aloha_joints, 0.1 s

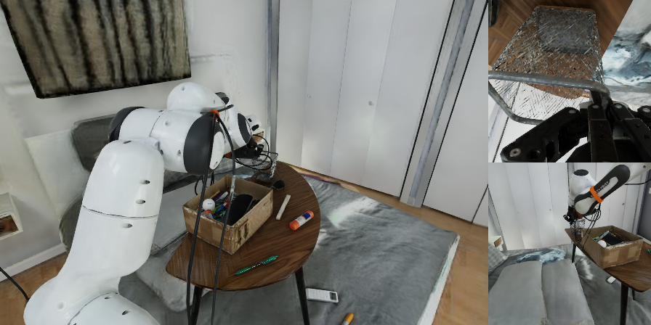R joints 7 28 11 -91 -35 152 30, 791 214 100, 56 -2 -83, -16 98 -13, 5. Camera -52 -343 590, 72 53 -45, 57 -82 -5
[0.116, 0.497, 0.200, -1.583, -0.605, 2.645, 0.522, 0.06]

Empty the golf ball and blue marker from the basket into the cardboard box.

[0.123, 0.496, 0.185, -1.606, -0.629, 2.689, 0.552, 0.00]
